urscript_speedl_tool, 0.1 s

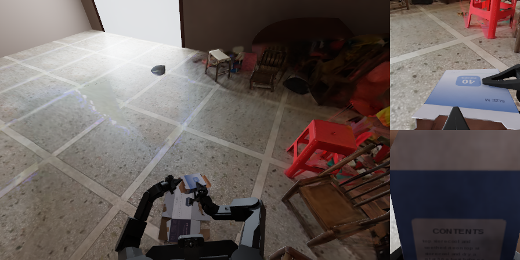R -7 1144 564, -48 1 88, 26 -95 15, 62. L -112 1054 561, 81 24 53, 54 3 -84, 0. Camera 1464, -1 71 70, 100 1 0

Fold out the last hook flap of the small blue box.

speedl(in_tool([0.000, 0.000, 0.000, 0.00, 0.00, 0.00]), a=5) # right
rq_move(124) # right
speedl(in_tool([-0.041, 0.012, 0.016, -0.05, -0.02, 0.01]), a=5) # left
rq_move(255) # left
